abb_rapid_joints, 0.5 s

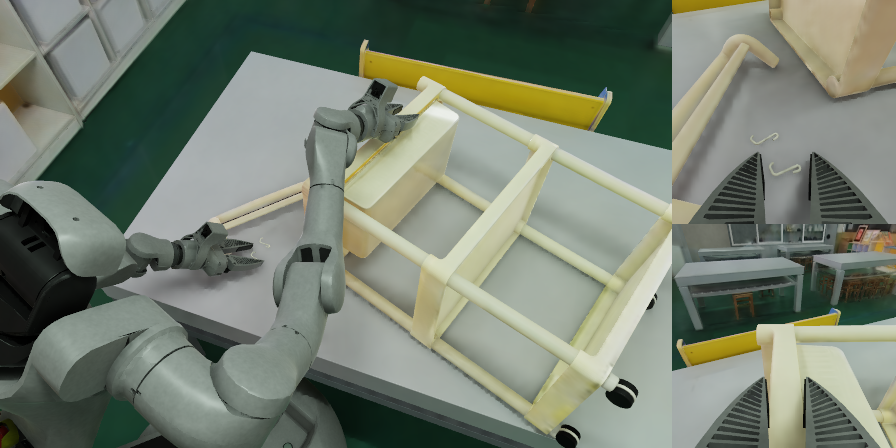R joints -6 14 -31 -59 34 -36 -45, 807 59 338, 87 -1 -50, -1 -100 0, 40. L joints 88 15 -4 -111 -3 24 -17, 393 230 22, 71 -23 -67, -31 -95 1, 53. Camera -20 -412 1243, 43 36 -83, 64 -77 0
T_ROB_R: MoveAbsJ [-5.8,14.1,-31.4,-59.4,33.8,-36.5,-44.9], vmax, fine, tool0;
T_ROB_R: g_MoveTo 39.9;
T_ROB_L: MoveAbsJ [88.1,14.9,-3.8,-111.3,-3.2,23.8,-16.9], vmax, fine, tool0;
T_ROB_L: g_MoveTo 52.9;

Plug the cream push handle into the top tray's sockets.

T_ROB_R: g_MoveTo 0.0;
T_ROB_L: MoveAbsJ [87.5,15.9,-4.5,-117.3,-3.3,31.8,-17.3], vmax, fine, tool0;
T_ROB_L: g_MoveTo 56.3;
